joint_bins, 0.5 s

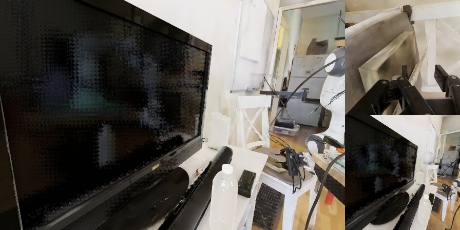R joints -93 81 0 -89 145 121 -80, 657 64 -68, 80 44 -40, 37 15 92, 44. Camera -453 505 410, 95 22 -22, 23 -97 4

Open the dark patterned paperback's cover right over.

125 112 134 135 145 165 131 240
